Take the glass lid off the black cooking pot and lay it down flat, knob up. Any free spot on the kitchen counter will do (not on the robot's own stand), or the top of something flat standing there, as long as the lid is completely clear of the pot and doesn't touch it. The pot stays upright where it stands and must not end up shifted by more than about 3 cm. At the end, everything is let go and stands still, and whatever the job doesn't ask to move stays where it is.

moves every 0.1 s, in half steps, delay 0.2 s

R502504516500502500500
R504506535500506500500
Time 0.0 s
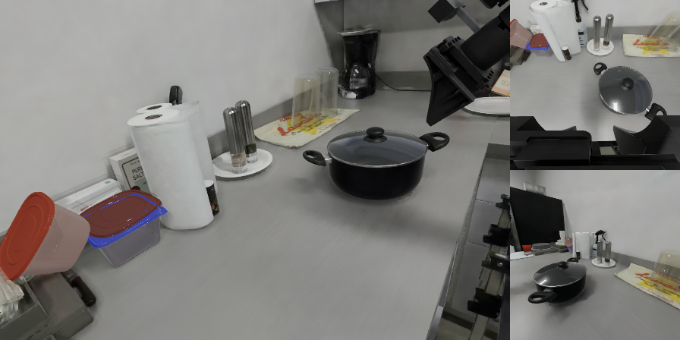C526 R577549381445569547566502575075

R507514563498510498500
R509526585496514496500
R505540605495516493500
R502548613493516493500
R495550620493518493500
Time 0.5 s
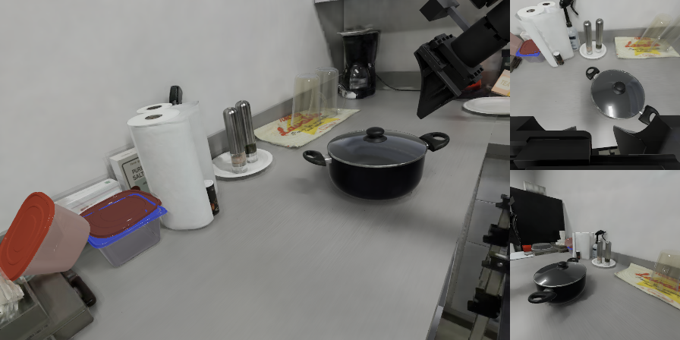C526 R578549391447568552571502570075

R493552620492518495500
R492548608494516495500
R494546596494516495500
R496538574494514495500
R497534560496512496500
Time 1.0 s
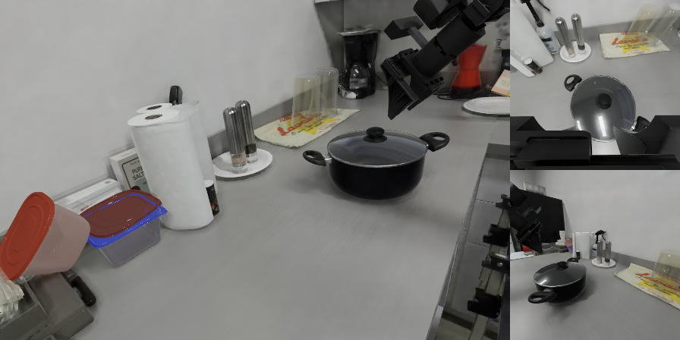C526 R576557415456570556579502561075

R504526537496510498500
R508522523496510498500
R511520513496508498500
R509522513496508498500
R509522511496506498500
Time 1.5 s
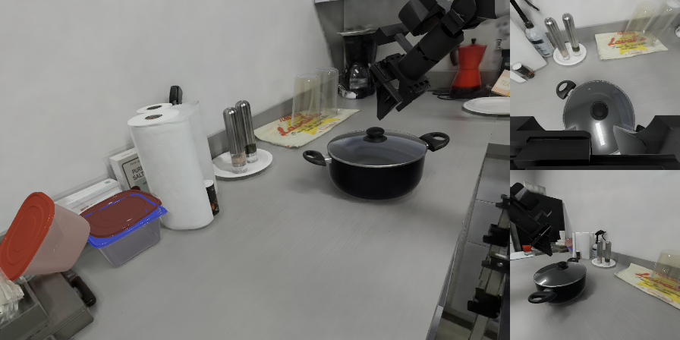C526 R574559422457570557581502558075

R511524511494506497500
R509522509494506497500
R506514505
R502504500
hold
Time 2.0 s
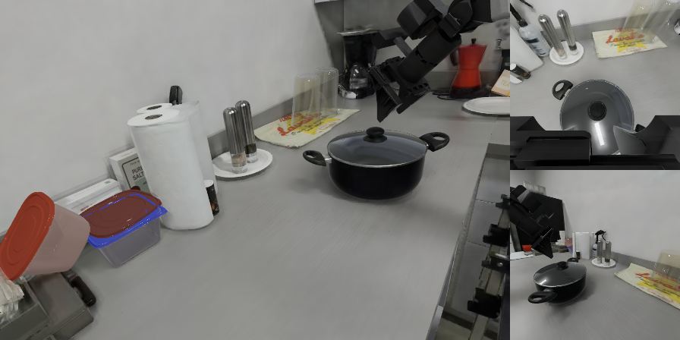C526 R575561424460572557583502556075

hold
R495514511
R489532525
R482552540
R479564544
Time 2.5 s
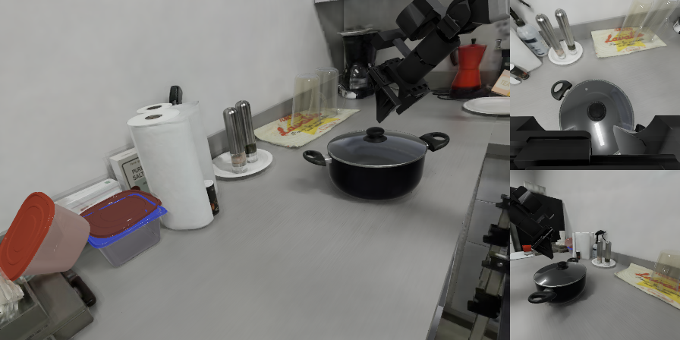C526 R575562425460571557583502555075

R480558540498500498500
R480546534
R483526524
R488514519
R493506511
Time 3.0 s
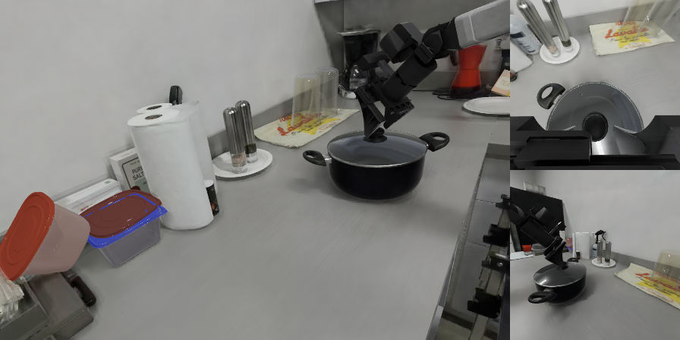C526 R571574433461573556584502555075

R495502508
R498502504
R498504504
R498504502
R500504502
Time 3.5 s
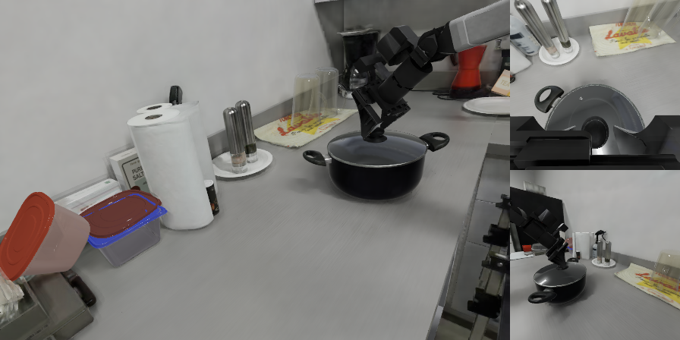C526 R569575435461572557584502555075

hold
hold
hold
hold
R500500500500500500460
R500500500500500500460
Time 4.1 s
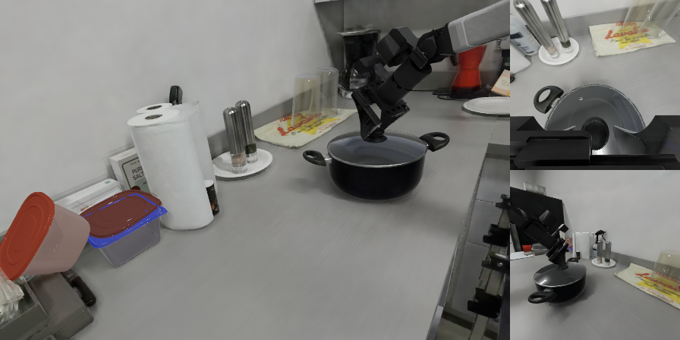C526 R569575435461572557584502555075

R500500500500500500460
R500500500500500500460
R500500500500500500460
R500500500500500500460
R497490506504500502490
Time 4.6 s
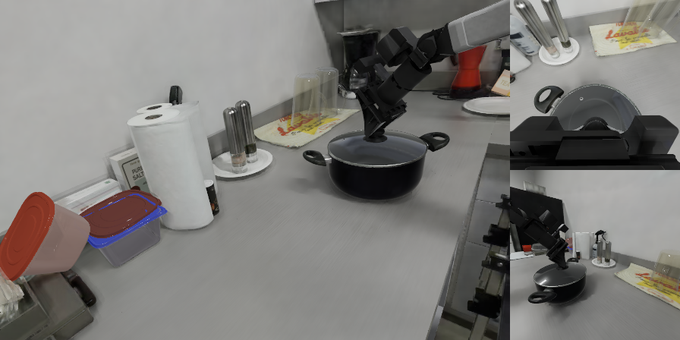C526 R569575435461572557584503555043

R493480513508500503490
R490468515510500505490
R490454517511500505490
R490424517510500505490
R490394515510500505490
R490398515513500507490
R488410519517500510490
R491432513515500510490
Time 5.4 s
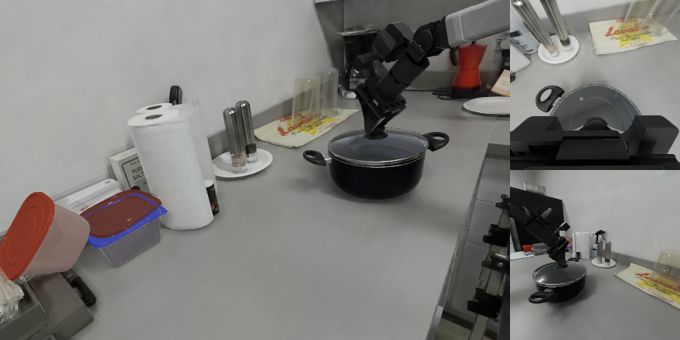C526 R569572435462575555584502555043

R495444508513500507490
R495446506511500507490
R495446506511500507490
R495448506511500507490
R496450504511500507490
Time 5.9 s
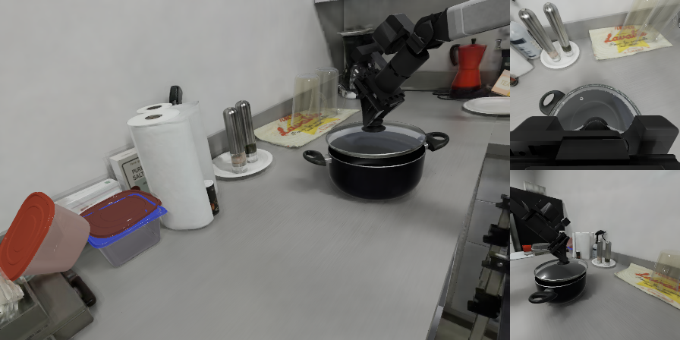C526 R568569436461573557584502554043

R498456502509500507490
R498460500508500505490
R498464500508498505490
R498474500506498505490
R498488500
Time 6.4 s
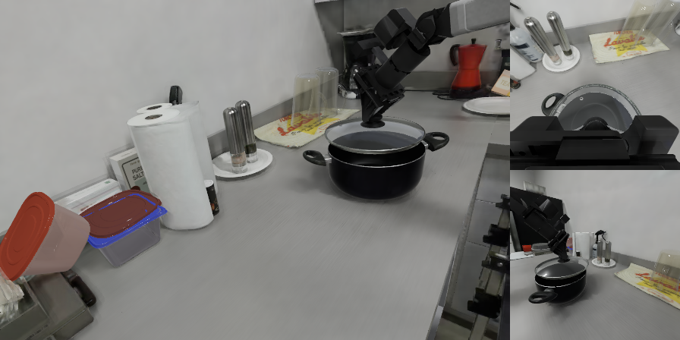C526 R568565437460570559584502554043

hold
R498512498
R500512500
R500512500
R500512500
R500512500
R500510500
R500510500
R500510500
R490510485498498498490
R479510472498494498490
R458510443496486498490
R441510417496480498490
R418510382496472496490
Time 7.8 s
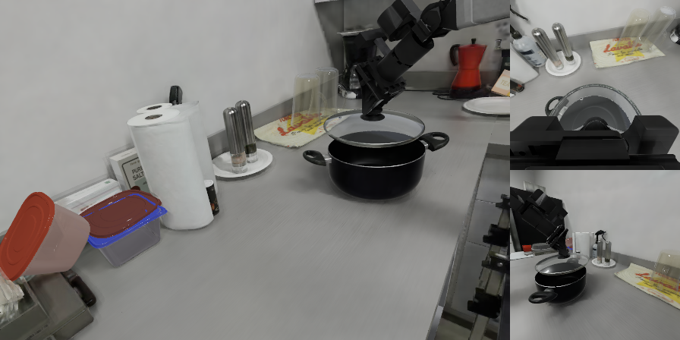C526 R568561437459568561583502555043

R408504365496468496490
R405496357498466498490
R409494355498468498490
R413498354498468496490
R414504352496468496490
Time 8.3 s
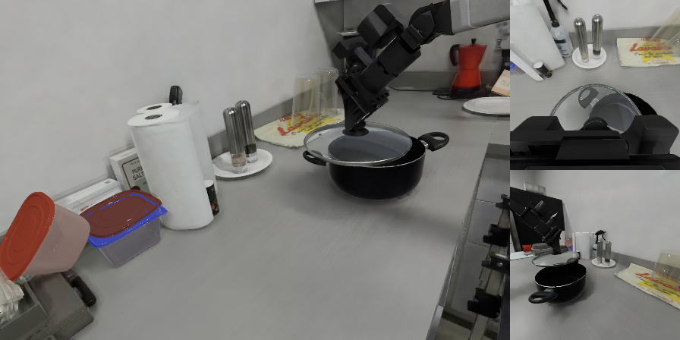C526 R549562416448570550570502571043

R418514352495470493490
R419518356495470493490
R420544368497472494490
R421570381497474494490
R435612410497478494490
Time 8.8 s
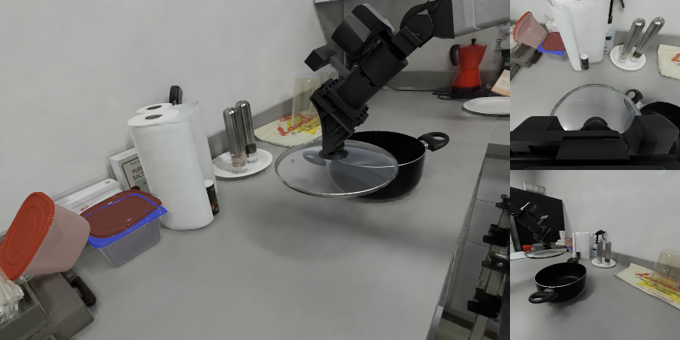C526 R529562387438571533549502587043

R459656431493482487490
R493684453492488481490
R514690467490494477490
R521668474492498477490
R521638478494498481490
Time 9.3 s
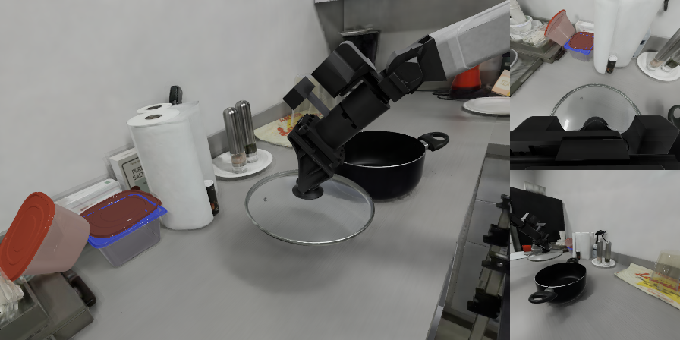C526 R514575372430567525535502594043

R518608482495500487490
R518590484497500488490
R522582482495500487490
R524580483496500485490
R524574481496500485490
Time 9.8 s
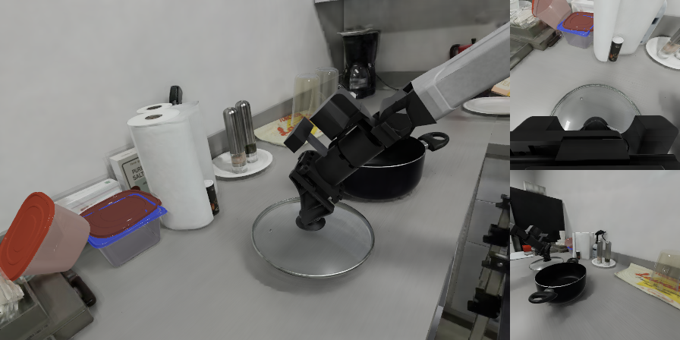C526 R514591372431568524535502594043

R524568481496500485490
R524562483496500485490
R522560482496500485490
R522560482496500485490
R522560482496500485490
